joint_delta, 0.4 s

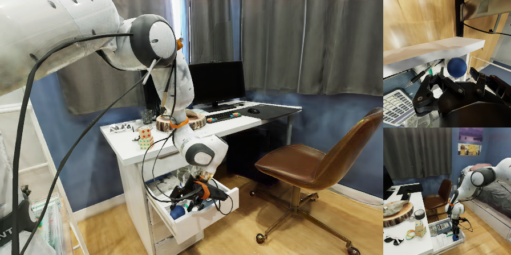R joints 12 65 1 -97 27 134 -87, 450 172 -187, -47 25 -84, -84 16 52, 76. Camera 126 -392 357, 57 77 -28, 79 -61 -7

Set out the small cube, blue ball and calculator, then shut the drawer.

R498440475500488431511499
